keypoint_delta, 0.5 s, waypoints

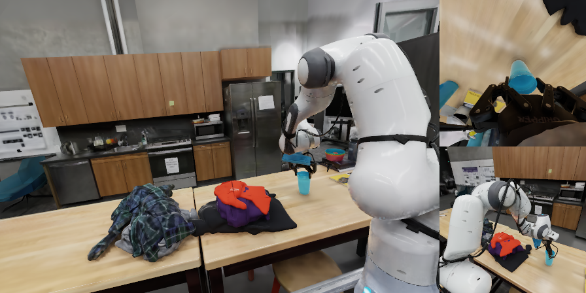R 428 456 911, 17 98 13, -70 3 72, 73. Camera 566, -2 26 97, 100 9 0

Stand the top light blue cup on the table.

R503504500506504491486499514
